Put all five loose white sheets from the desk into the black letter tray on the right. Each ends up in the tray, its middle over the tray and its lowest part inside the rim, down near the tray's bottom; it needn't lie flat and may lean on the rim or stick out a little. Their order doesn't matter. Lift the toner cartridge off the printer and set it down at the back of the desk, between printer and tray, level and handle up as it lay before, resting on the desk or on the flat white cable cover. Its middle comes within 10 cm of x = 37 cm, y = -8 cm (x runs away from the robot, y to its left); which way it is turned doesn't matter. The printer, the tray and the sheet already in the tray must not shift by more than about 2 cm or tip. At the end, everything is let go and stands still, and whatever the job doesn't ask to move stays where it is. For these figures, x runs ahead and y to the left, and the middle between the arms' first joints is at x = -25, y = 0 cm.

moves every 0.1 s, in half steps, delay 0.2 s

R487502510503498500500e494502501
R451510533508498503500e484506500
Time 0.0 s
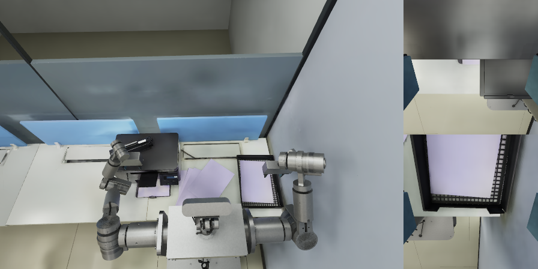C558 R603786366500600501600500502083e576666334 L397785378500600502600500502082e374761346

R405518558515496507500e469510501
R365522564518494509500e456514498
R335522556517494514500e453516495
R325522540515496517500e454516494
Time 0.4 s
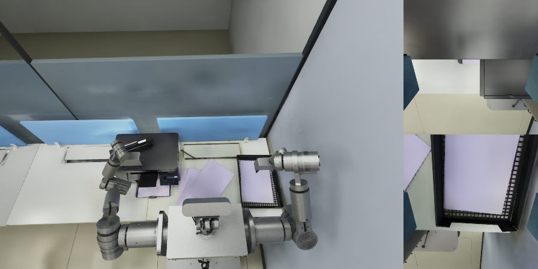C558 R588789376497599510600502505083e571667334 L397785378500600502600500503082e374761346

R337518518511500519500e458516495
R368514502508502516500e468512495
R420508495503502510500e483508496
R469504493e494502498
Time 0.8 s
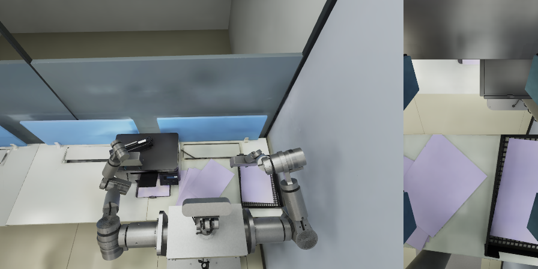C558 R553793384485596522599514508083e562670333 L397785378500600502600500503082e374761346

hold
hold
hold
hold
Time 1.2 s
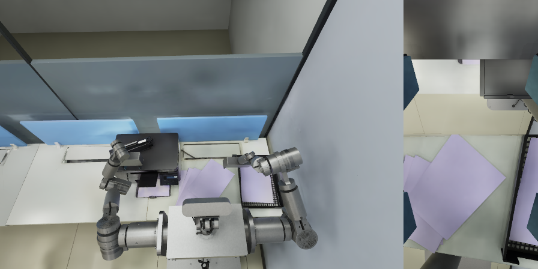C558 R545793384482596522598517508083e560671333 L397785378500600502600500503082e374761346

R501508496e503504505
R494530488494502498500e502514520
R489560476488504496500e504532537
R480584464487506494500e504548552
R471598454485508496500e508564560
R462606444485510496500e509578566
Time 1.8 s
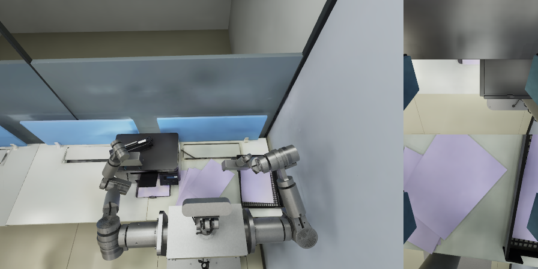C558 R544803380485597518599514504083e560677338 L397785378500600502600500503082e374761346

R456610437486514499500e510592564
R451608433487516500500e511604560
R448598430488520503500e509608550
R445590425488522506500e509610540
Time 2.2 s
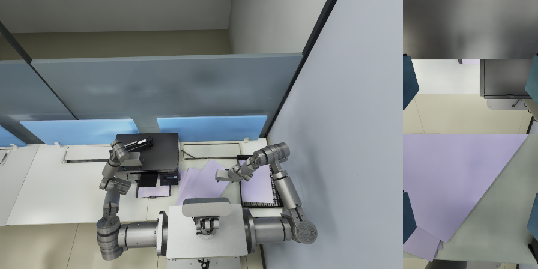C558 R535825369489599510599512494083e562694351 L397785378500600502600500503082e374761346

R452576439492524504500e512606530
R457564445492524504500e511598522
R466552453495520503500e508582512
R478536467496518502500e506560505
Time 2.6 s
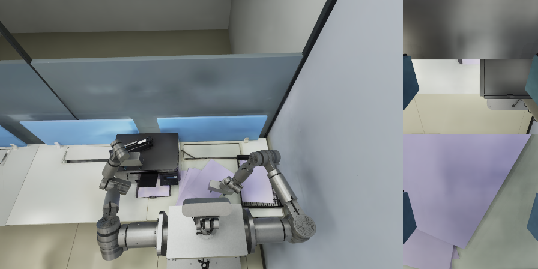C558 R525843356488599506596513476083e564716360 L397785378500600502600500503082e374761346

R488520480496510502500e506534502
R496508492e504512501
hold
hold
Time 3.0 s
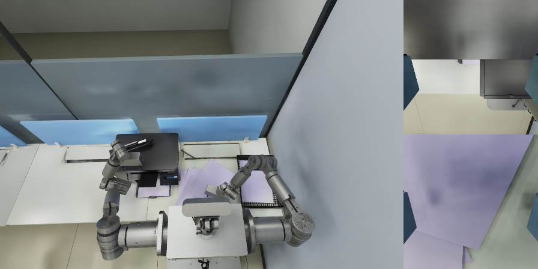C558 R520850350487599505593514466083e565727361 L397785378500600502600500503082e374761346

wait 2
R495510496
R491520493
R495518493
R500516497e519534505
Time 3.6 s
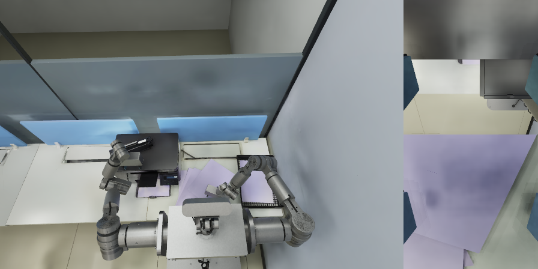C558 R520851350487599505593514466083e566729361 L397785378500600502600500503082e374761346

R500512500e525536507
R500510497
R498508499
R500504500
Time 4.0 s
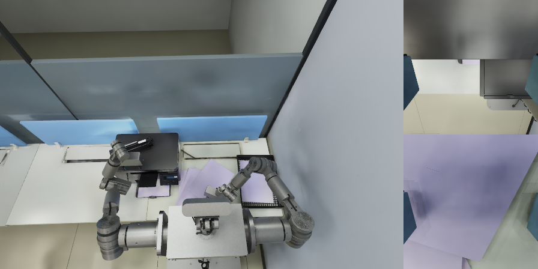C558 R519854350487599505593514466083e568735361 L397785378500600502600500503082e374761346

R489502504e507516501
R478502508e501520498
R483500502
R485500503502502501490
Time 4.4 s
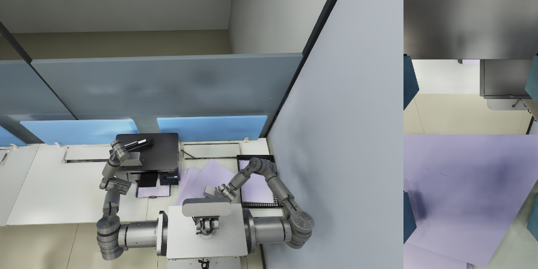C558 R518855351487599505593514466083e568737361 L397785378500600502600500503082e374761346

R479502507500502500490
R479502507500500500483
R482500506500498500486e506524499
R483502505500500497480e507528498
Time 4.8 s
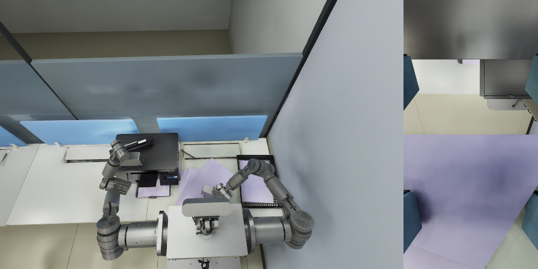C558 R514855352487599506593514465070e566739360 L397785378500600502600500503082e374761346

R483506502498502496484
R485504503497500495482
R486502504496500492486
R488502503496500489487
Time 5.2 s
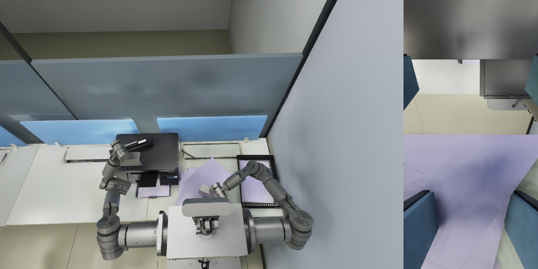C558 R511856353490599505593511465045e565743359 L397785378500600502600500503082e374761346

R489502501496500489491e487530487
R489502501496500492489e496534489
R491504495495500493491
R494502498498500496490
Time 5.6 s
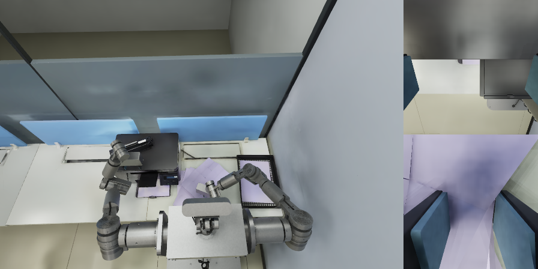C558 R509856354498600502593503464030e561746356 L397785378500600502600500503082e374761346

R496500499500500500491
R497500500500500500489e510516500
R498500499500500500491e511520499
R499502494499500502490
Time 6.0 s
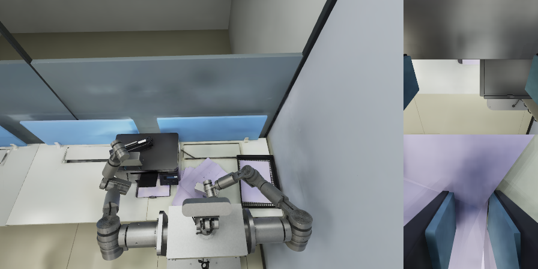C558 R507856354500600501593500465022e560748355 L397785378500600502600500503082e374761346

R501502498500500500491
R500500500500500500481
R500500500500500500481
R501500498500500500482
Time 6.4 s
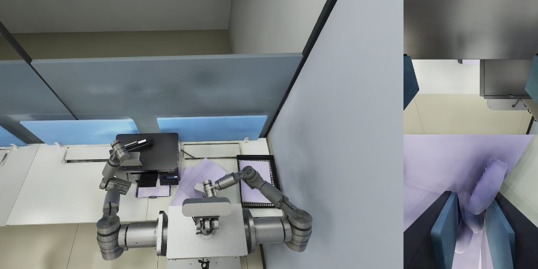C558 R507856354500600501594501465019e561751355 L397785378500600502600500503082e374761346

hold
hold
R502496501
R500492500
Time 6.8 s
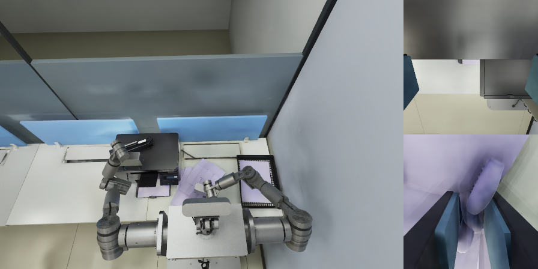C558 R507856354499600501594501466017e561751355 L397785378500600502600500503082e374761346

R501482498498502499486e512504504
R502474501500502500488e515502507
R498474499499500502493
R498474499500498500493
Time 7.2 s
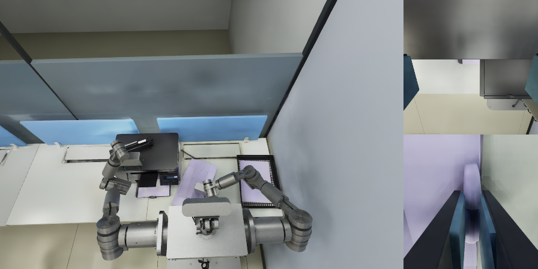C558 R507853354500600501593500464008e562750356 L397785378500600502600500503082e374761346

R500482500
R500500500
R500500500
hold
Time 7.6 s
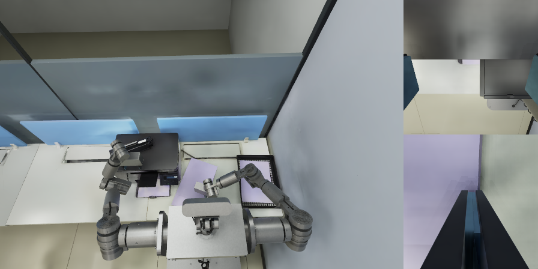C558 R507849354500600501594500465000e563748357 L397785378500600502600500503082e374761346

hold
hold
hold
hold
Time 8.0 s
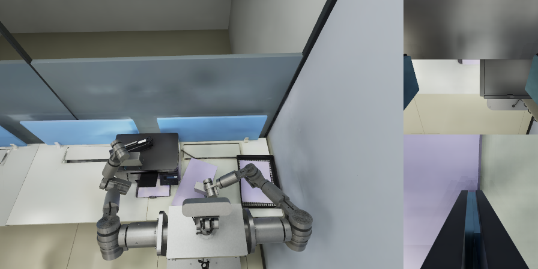C558 R507849354500600501594500465000e563748357 L397785378500600502600500503082e374761346

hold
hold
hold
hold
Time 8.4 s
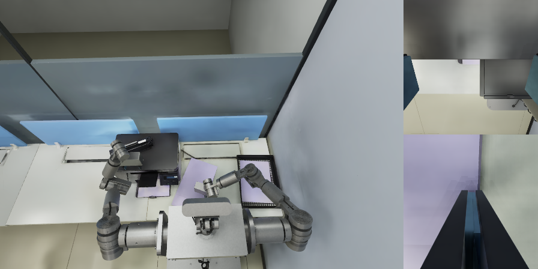C558 R507849354500600501594500465000e563748357 L397785378500600502600500503082e374761346

hold
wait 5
R499500502502500507540
R498500503503498515540
R500508503505498517532
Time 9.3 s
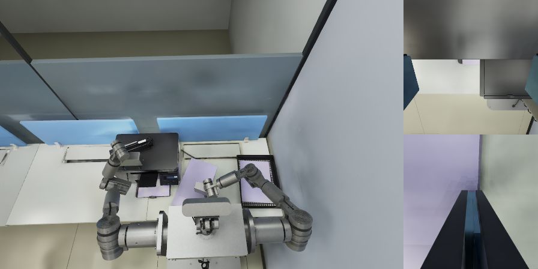C558 R507849354499600501594502465007e564748357 L397785378500600502600500503082e374761346

R502514501508500516513
R503516500504500508500
R504514501e511524496
R500510500e509522495
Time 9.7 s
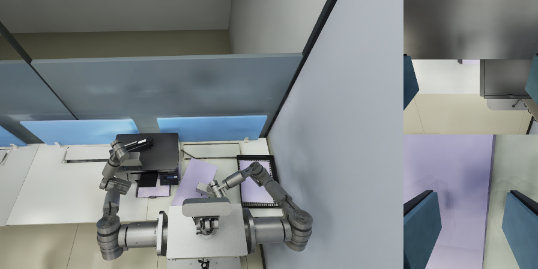C558 R506851355487599505593514466045e571749360 L397785378500600502600500503082e374761346

R498510499
R500510500
R500508500
R500508500
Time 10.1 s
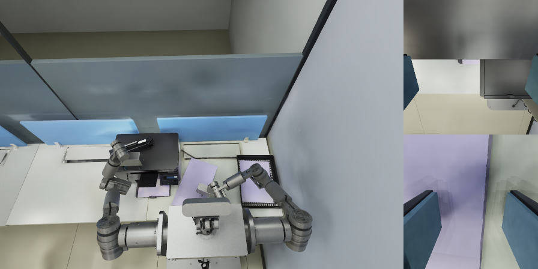C558 R507853354487599505593514466045e572753359 L397785378500600502600500503082e374761346

R500508500
R501506498
R500504500
R500504500
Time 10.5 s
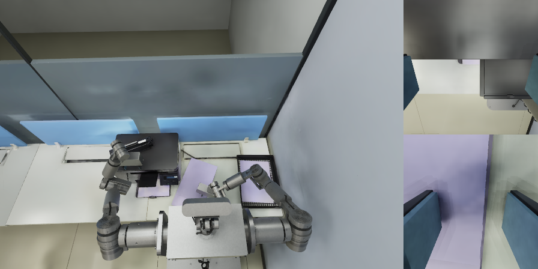C558 R507855355487599505593514466045e572754358 L397785378500600502600500503082e374761346

R498504499500500497492e498512496
R497502500498500496492e491510493
R494502501497500495500
R496502502
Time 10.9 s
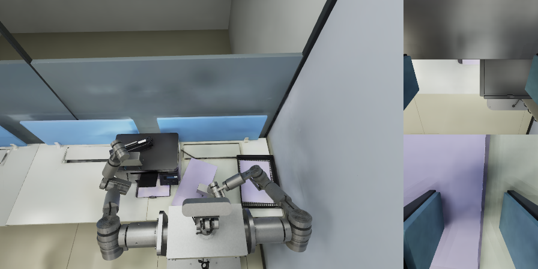C558 R507856355489599505593512466040e571755358 L397785378500600502600500503082e374761346

R494500501498500496500
R496502502498500493491
R494502501498500493491
R496502499
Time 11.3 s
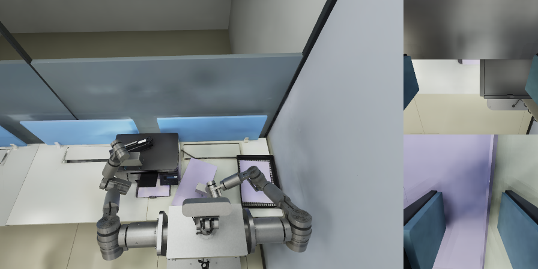C558 R506856355492600503594508466035e568755357 L397785378500600502600500503082e374761346

R496502499498500496500
R494502501496500492492
R493502499496500492492
R496500499498500496494
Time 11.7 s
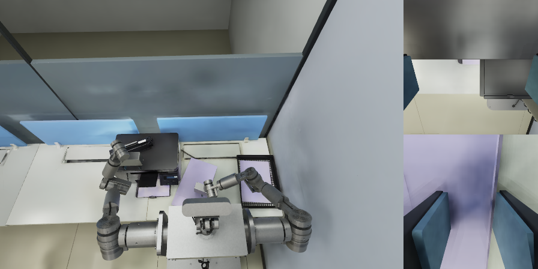C558 R506856355497600501594503465029e564756355 L397785378500600502600500503082e374761346

R498500499500500500490
R500500500500500500490
R500500500500500500493
hold
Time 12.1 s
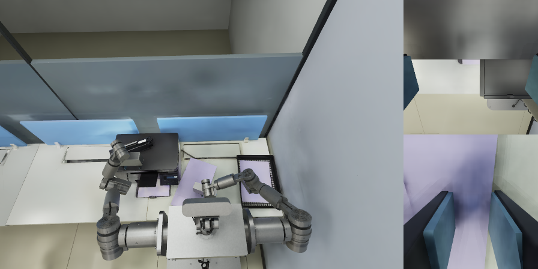C558 R505856355500600500594500465022e561756353 L397785378500600502600500503082e374761346

hold
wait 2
R501500498500500500492
R501500498500500500492
R501502498500500500485
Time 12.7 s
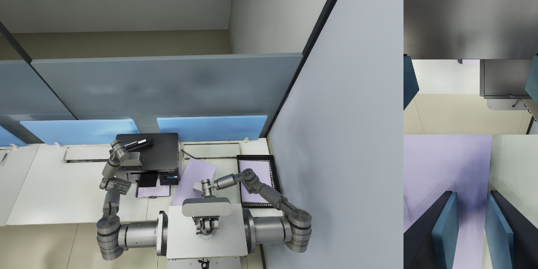C558 R505856355500600500594500465017e561756353 L397785378500600502600500503082e374761346

R500502500500500500487
R501500498500500500492
R501500498500500500492
R500500500500500500492
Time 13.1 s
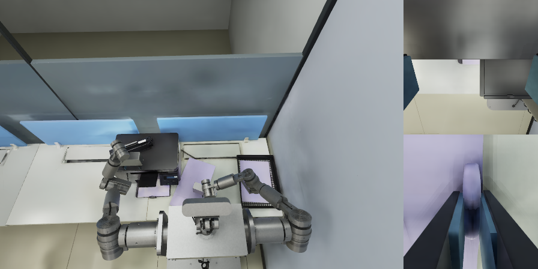C558 R505856355500600501594501466009e561756353 L397785378500600502600500503082e374761346

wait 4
R500496500
R500490500498500499492
R500480500
R499474502
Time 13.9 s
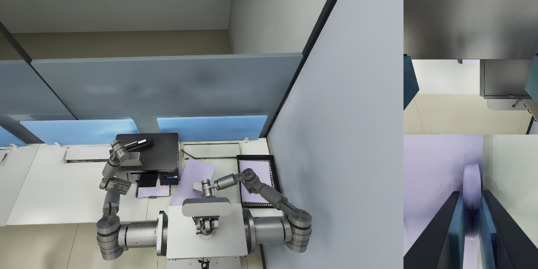C558 R505856355500600500594500466009e561755354 L397785378500600502600500503082e374761346

R500472503
R499472502
R499482502
R499494502
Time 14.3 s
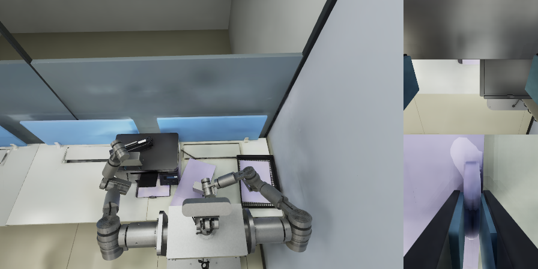C558 R505851355500600500594499466009e562752355 L397785378500600502600500503082e374761346

hold
hold
hold
R499500502e500498500
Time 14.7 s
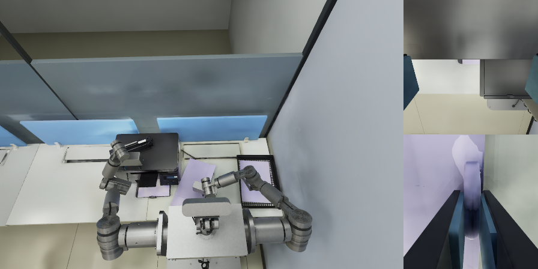C558 R505849355500600500594500466009e562751356 L397785378500600502600500503082e374761346

R493498509505496504492e499492502
R485494519509494507492e499482504
R480490525511492509492e495474506
R478488528514488511492e495466506
R475486531516486512492e494458508
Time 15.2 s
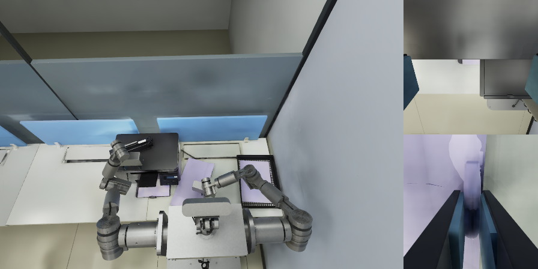C558 R502848357496600504595505469009e562748356 L397785378500600502600500503082e374761346

R478484531516482512492e492454507
R483482530516480512492e493448505
R492482529514478511492e492444504
R503486525513476510492e492440501
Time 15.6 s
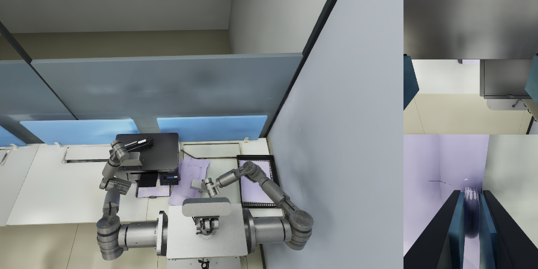C558 R497846363485598513597517481009e560739358 L397785378500600502600500503082e374761346

R516490518509474505492e491440498
R535490517506474499492e492438497
R550490514501476498492e495436493
R572488516499480494492e495436491
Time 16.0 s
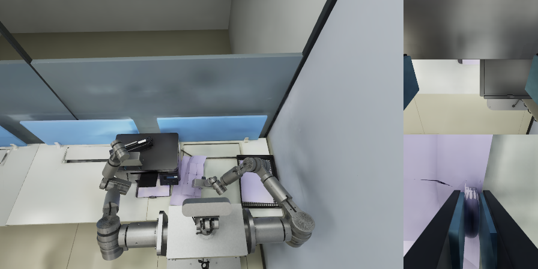C558 R498843368476596517597525500009e559727358 L397785378500600502600500503082e374761346

R590488515496484489492e494438488
R604484517493486487492e496440486
R615476520491492483492e497442485
R622470518489500481492e493446479
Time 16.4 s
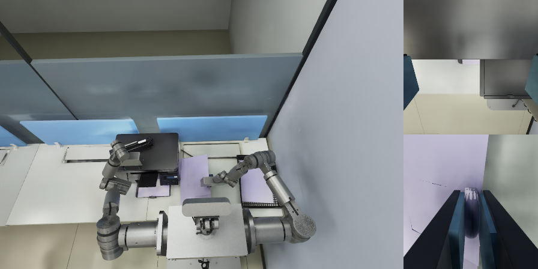C558 R514841369478597510597521514009e558713356 L397785378500600502600500503082e374761346

R625462520492502481492e498450480
R620454516489506481492e501452483
R615450513491510483492e501458483
R607448511492512484492e501460483
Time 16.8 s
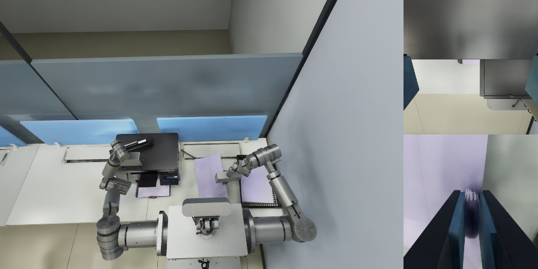C558 R540834372491600501599509513009e557702352 L397785378500600502600500503082e374761346

R590448505493512487492e502466484
R576452504494512488492e501472486
R560460502495512491492e502478488
R542470502498508493492e500484490
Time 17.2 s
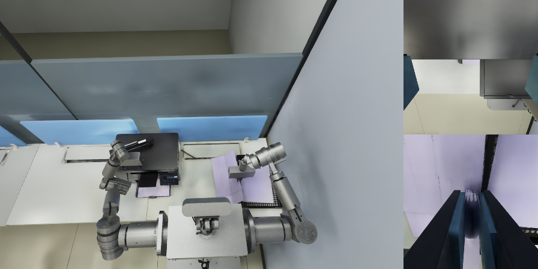C558 R562823373502600494600498504009e558694349 L397785378500600502600500503082e374761346

R522482502500504497492e499490494
R507494501e500496497
hold
hold
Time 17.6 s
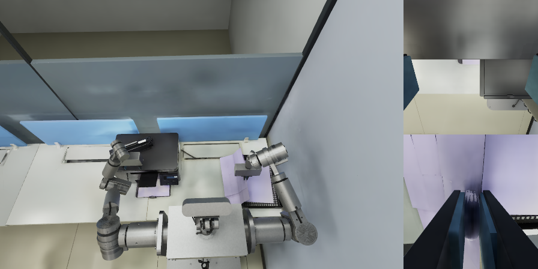C558 R570818373506599492600494499009e558691347 L397785378500600502600500503082e374761346

hold
hold
R523514506500500497492e513512516
R584556516497500490492e554544551
R657604512494500482492e603586582
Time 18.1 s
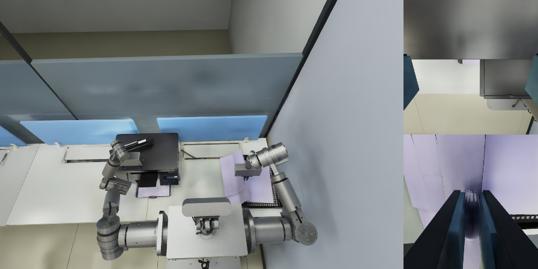C558 R571818373507599492600493499009e560693349 L397785378500600502600500503082e374761346

R706630493492500478492e630614584
R704622468492500478492e625614559
R638578464492500484492e583578528
R555532482495500493492e534532509
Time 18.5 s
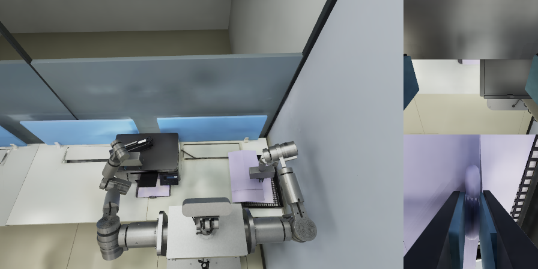C558 R606840375521597489598479501009e578708361 L397785378500600502600500503082e374761346

R510506497
hold
hold
hold
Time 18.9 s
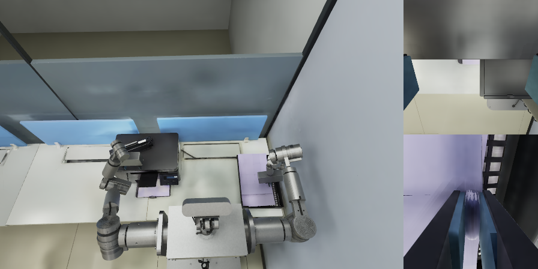C558 R618847371526596486597474502009e587717365 L397785378500600502600500503082e374761346

R500500500500502500526
R500500500500502500526
R500500500500500500515
hold
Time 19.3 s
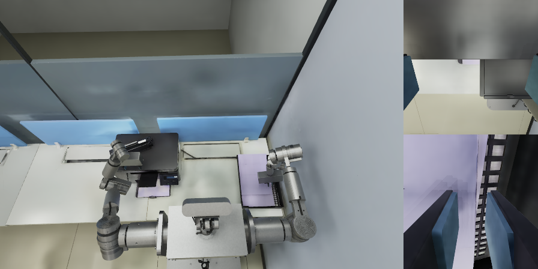C558 R618847371526596486597474502026e587717365 L397785378500600502600500503082e374761346

hold
hold
hold
hold
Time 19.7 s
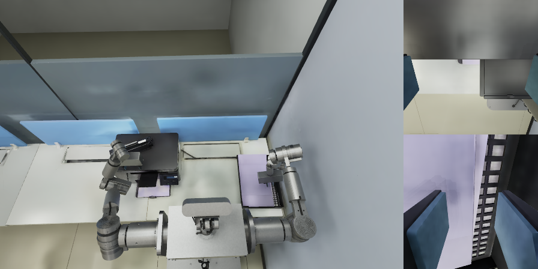C558 R618847371526596486597474502034e587716365 L397785378500600502600500503082e374761346

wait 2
R494490508503500502500e501488498
R479460527508500503500e492458494
R461422546513502506500e482424483
R447394557518502509500e477398471
R441378558518500509500e474388459
R442374551520498511500e471390449
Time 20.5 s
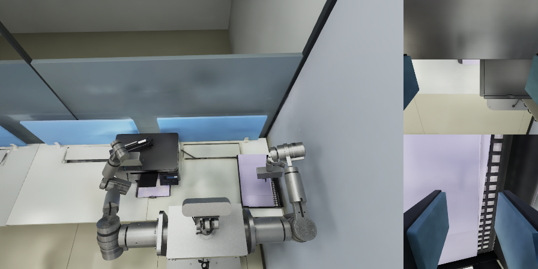C558 R613835378522597493598478499034e585705362 L397785378500600502600500503082e374761346

R450384537519498508500e475402444
R460406524516500505500e481422449
R474442513509500505500e488456467
R491478505e494484488
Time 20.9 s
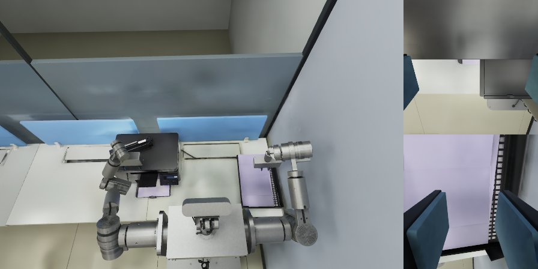C558 R601810387516599507599485497034e580684353 L397785378500600502600500503082e374761346

R499496502
hold
hold
hold
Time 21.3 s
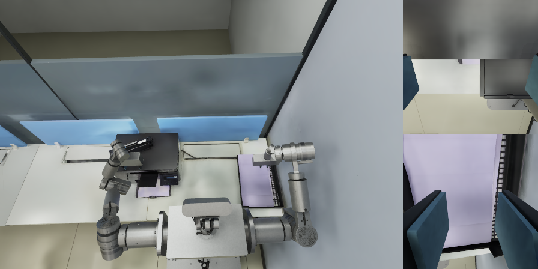C558 R599805388514599509599486497034e578679349 L397785378500600502600500503082e374760346

L500490500e498492503
L502466497e490470510
L502442494e480446515
L500432490e475436516
L497438488e478440511
L497458490e487460507
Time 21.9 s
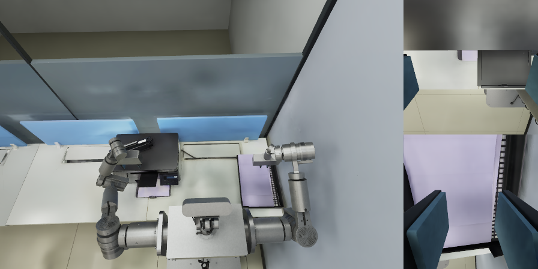C558 R599805388514599509599486497034e578679349 L398776377500600501600500503082e372754348

L497484498e496484502
hold
hold
hold
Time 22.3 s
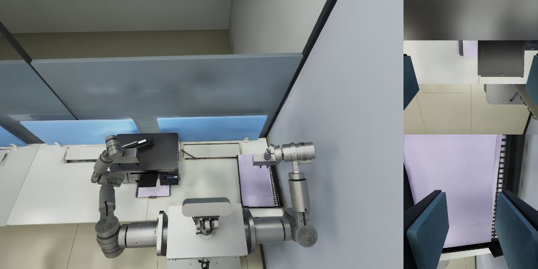C558 R599805388514599509599486497034e578679349 L397769375500600502600500503082e369746349

hold
L502498501501502498500e498500499
L504494508505510494500e491498495
L505488517512518489500e482496491
L507482523517524485500e474494487
L506474531521530483500e468492482
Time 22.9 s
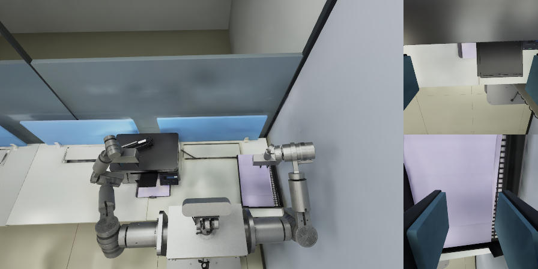C558 R599805388514599509599486497034e578679349 L398768377503600505600497497082e367746348

L503466535528534484500e465490480
L498458537532534485500e465490477
L497452536534534489500e465488477
L495448535536532493500e467488477
